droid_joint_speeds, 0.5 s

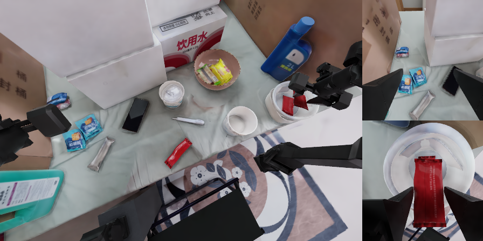R joints -52 85 64 -60 -1 -1, 175 -531 113, 10 -11 -99, -78 -62 -1, 52. L joints -1 70 73 -43 0 1, 354 305 287, 77 -2 -64, -2 -100 0, 86. Camera 117 20 594, 30 -12 -95, -37 -93 0

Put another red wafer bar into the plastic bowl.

[0.00, 0.07, -0.14, 0.21, 0.00, 0.00, 0.42, 0.00, 0.00, 0.00, 0.00, 0.00, 0.00, 0.00]
